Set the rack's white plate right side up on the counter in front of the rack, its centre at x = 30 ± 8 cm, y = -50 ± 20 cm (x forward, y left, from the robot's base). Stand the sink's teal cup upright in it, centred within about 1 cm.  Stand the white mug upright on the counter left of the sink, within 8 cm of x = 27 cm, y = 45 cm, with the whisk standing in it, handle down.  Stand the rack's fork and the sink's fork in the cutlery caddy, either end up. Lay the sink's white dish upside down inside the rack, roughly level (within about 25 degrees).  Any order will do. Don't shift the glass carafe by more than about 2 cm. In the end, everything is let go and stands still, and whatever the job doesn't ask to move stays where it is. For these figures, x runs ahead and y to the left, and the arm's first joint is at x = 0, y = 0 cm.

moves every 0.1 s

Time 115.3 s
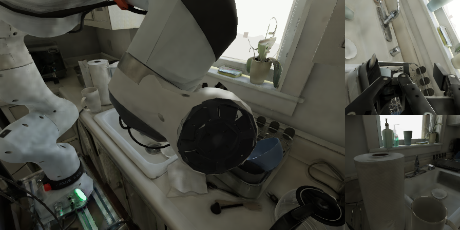C533 R521557358510542590566429526037e411498348

R504498513477482491500
R507501512477481491500
R511504512477481491500
R513506512477480491500
R517510511477479491500
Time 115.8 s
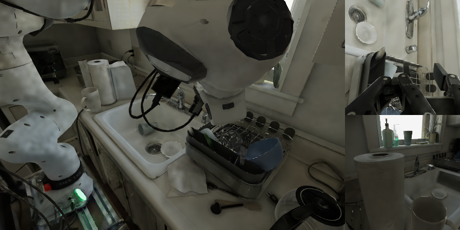C533 R521556365498564577549433556037e411498350

R520513510478479492500
R525518508478479492500
R529521507478478493500
R533525507479478493500
R537527507479477494500
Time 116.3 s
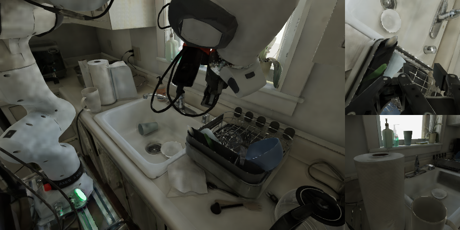C533 R527561371490581557526447580037e417499353

R540530507479477494505
R542532506479477495505
R543532506479477495500
R543532506479477495500
R544531507480477495500
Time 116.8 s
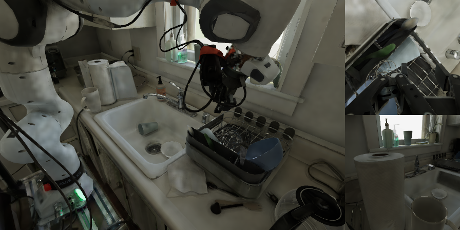C533 R537572375484593533500467594042e429503357

R544531507480477495500
R544531507480477494500
R544531507480476494500
R544531508480476495500
R544530508480477495500
